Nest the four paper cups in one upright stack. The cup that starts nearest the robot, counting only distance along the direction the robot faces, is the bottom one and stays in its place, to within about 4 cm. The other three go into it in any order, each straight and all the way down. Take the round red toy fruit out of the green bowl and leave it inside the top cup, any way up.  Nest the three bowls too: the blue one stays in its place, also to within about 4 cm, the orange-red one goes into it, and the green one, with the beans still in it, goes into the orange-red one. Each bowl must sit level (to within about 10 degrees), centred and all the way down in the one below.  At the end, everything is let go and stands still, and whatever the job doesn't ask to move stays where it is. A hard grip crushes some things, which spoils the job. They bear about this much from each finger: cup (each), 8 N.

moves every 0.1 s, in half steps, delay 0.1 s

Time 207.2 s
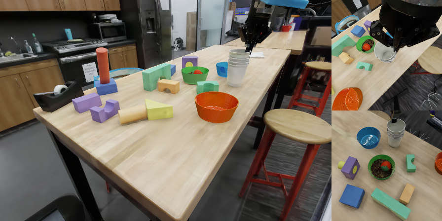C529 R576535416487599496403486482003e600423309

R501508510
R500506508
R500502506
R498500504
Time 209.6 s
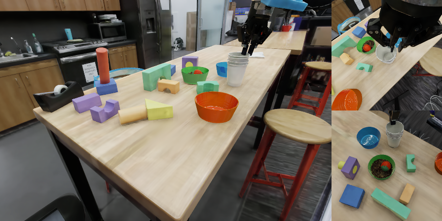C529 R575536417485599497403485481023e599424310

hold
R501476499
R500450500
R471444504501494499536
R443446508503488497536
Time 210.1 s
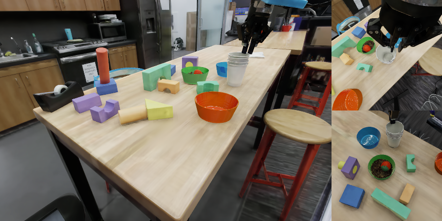C529 R575534418486599496403486481024e599424310

R424456509504486496533
R413476511503484495523
R412492512502484493514
R414504518503482492505
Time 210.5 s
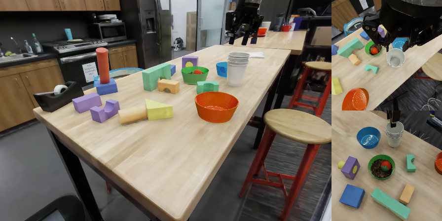C529 R564527419488599497404488474056e597424310

R415520522502482490500
R415530525502480490500
R418536528503480492500
R423546528505480490500
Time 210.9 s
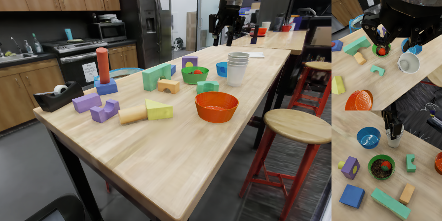C529 R550529421492600497407491465058e591426314

R429552529506480492500
R438554529506482492500
R452544527506484495500
R465540526506486497500
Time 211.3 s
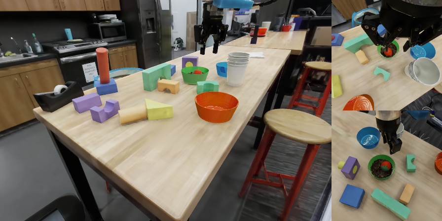C529 R539536422497600497410496457058e584429320

R473536524506488497500
R479532522506488497500
R482528519506488500500
R483522518506490500500
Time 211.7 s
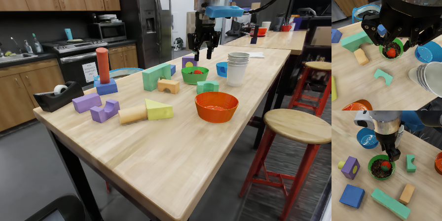C529 R535542424500600497412498453058e580431324

R486518515506490500500
R488516514506490500500
R488516514506490500500
R488516514504490502500
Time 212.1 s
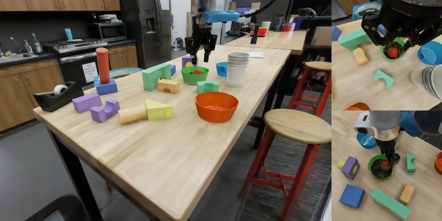C529 R532545424501600498413499451058e577433325

R491512514504492502500
R494508514504494502500
R496504514504494502500
R498502513504494502500
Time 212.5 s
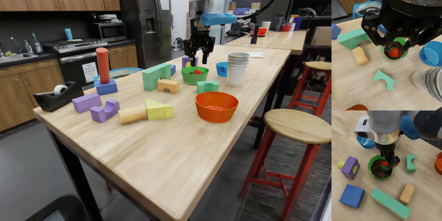C529 R531547425501600498413500450058e576434326

R498500510505494503500
R500500508504494502500
R501500507
hold
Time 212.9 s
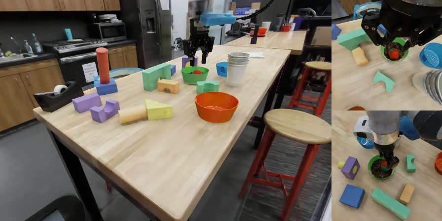C529 R531547426501600499414500449058e576434326

hold
hold
hold
R504502499
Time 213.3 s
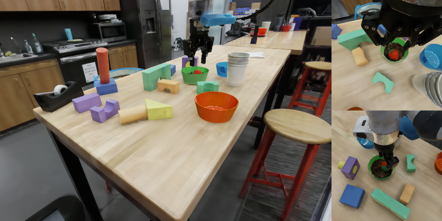C529 R531547426501600500415501448058e576434326

R504500499
R503500497
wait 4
R500512500
R500522500
R500530500
R499532501
R496530501
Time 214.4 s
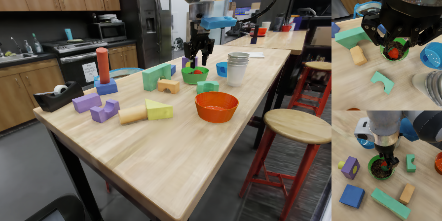C529 R531550426501600500415501448058e576434327

R496526501
R493524501
R493522501
R493520501
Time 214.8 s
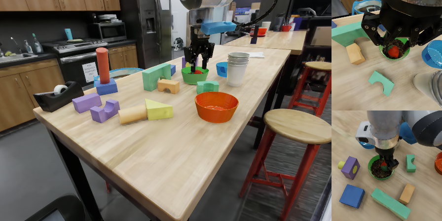C529 R532553426502600500415502448058e575435328

R492514500
R490510501
R490506501
R489504499
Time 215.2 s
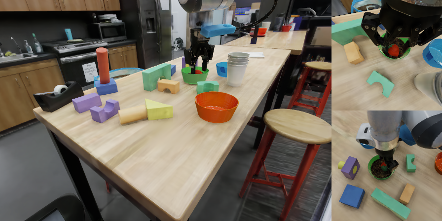C529 R532555426502600500415502448058e574436328

R489502499
R489502499
R492502500
R493502501
R497502503
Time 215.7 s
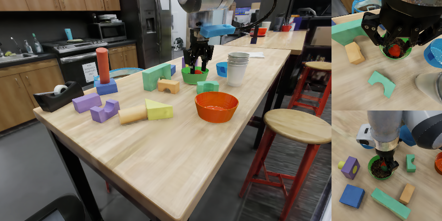C529 R531555426501600500415501448058e574436329

hold
hold
hold
R497498503
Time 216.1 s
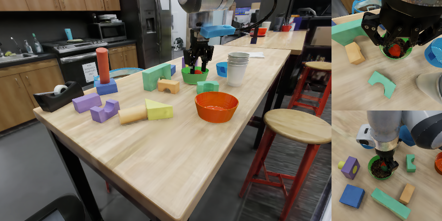C529 R531556426501600500415500448058e574436329

hold
hold
hold
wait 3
R501500499499500501460
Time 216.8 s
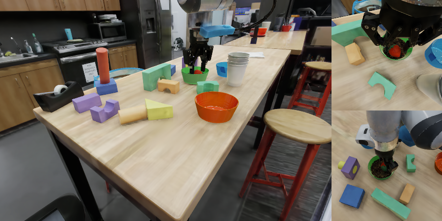C529 R531555426501600500415500448058e574436329

R501500499499500501460
R501500499499500501460
R501500499500500500460
R500500497500500500460
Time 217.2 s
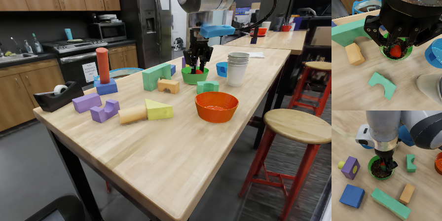C529 R531555427500600500415500448042e574436329

R500500497500500500460
R500500497500500500460
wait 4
R501474499
R501448499
R507406496
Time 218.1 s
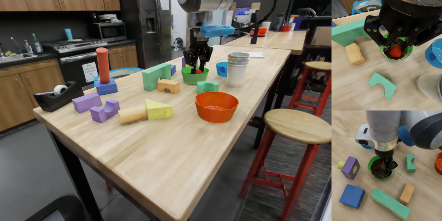C529 R531555427500600500415500448042e574436329

R514370495
R542354487
R568352480
R588382472
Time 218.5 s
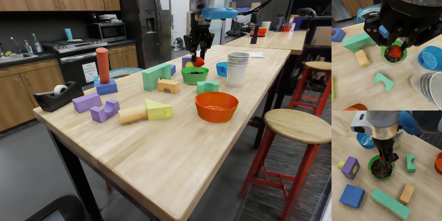C529 R532539426499600499415498447042e579432324

R597412467
R598440463
R600460459
R599470457
